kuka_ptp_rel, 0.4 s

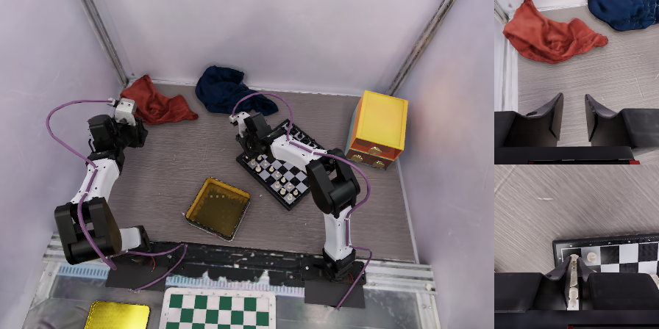R joints 37 115 81 -17 -3 -5, 388 0 55, 46 42 -78, 68 -73 1, 10. L joints 18 71 42 3 24 12, 372 362 166, 90 -13 -41, -15 -99 0, 32. Camera -195 -34 991, 49 3 -87, 8 -100 1

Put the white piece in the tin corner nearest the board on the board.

R: PTP_REL {A1 -0.01, A2 -0.05, A3 -0.01, A4 -0.09, A5 0.02, A6 0.01}
R: GRIP(0.0)
L: GRIP(31.8)
